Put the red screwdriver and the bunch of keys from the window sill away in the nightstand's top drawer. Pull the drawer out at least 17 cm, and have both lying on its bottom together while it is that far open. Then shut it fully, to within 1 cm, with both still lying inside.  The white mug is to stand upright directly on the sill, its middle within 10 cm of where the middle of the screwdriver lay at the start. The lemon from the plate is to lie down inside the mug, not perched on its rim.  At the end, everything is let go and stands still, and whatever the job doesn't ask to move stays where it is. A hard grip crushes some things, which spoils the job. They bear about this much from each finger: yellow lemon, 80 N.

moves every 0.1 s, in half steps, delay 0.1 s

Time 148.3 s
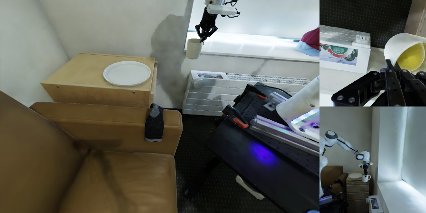C547 R568564444498600497401497487006e574442341

R577470545505498510495
R571470548505498510495
R565470558505498510495
R558470566505498510495
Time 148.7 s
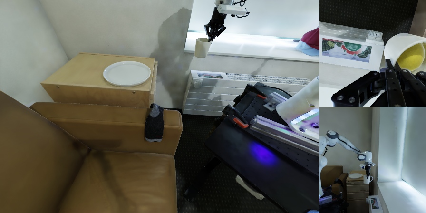C547 R582564450497600497401497487006e577442347

R550470575503498510495
R547474581504498508495
R547478587504498506495
R547482591
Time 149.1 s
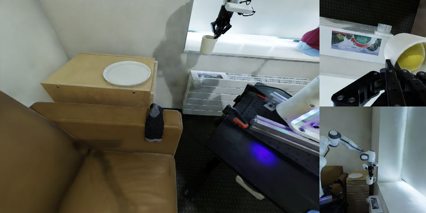C547 R591562459494600497401494487006e581443355

R549484591
R549486593
R549486593
R548484595
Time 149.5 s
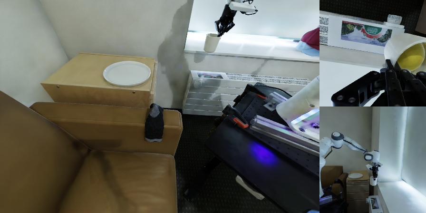C547 R601562470495600497401494487006e584448365

R546482597504498504495
R546482597504498504495
R546482599506498504495
R546482599506498504495
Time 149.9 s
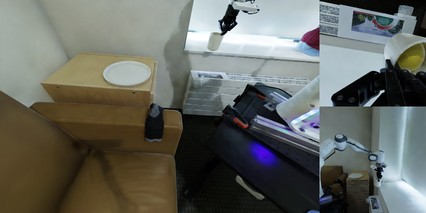C547 R610563481495600496401495487005e588454374

R546482599506498504495
R527480578506498504495
R524488574506498506495
R516492567506498506495
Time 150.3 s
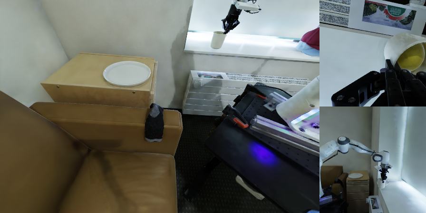C547 R618563490496600496401495487005e594461382

R514496567506498506495
R509490555506500504495
R501496544508500504495
R494498534508500506495
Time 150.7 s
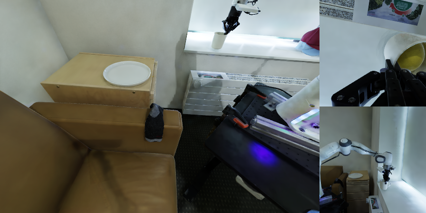C547 R622566496496600496401495486005e597466386

R488500529508500506495
R490498527508500506495
R492496530508500504495
R494496530508500504495
